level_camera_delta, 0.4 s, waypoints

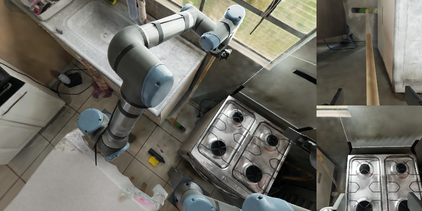R 437 481 24, 30 87 39, 80 -1 -61, 87. L 328 795 531, 7 100 5, -79 3 62, 88. Camera 1821, 0 96 27, 100 0 0

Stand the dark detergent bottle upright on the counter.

R500500500500500500501 L488483482500500500500
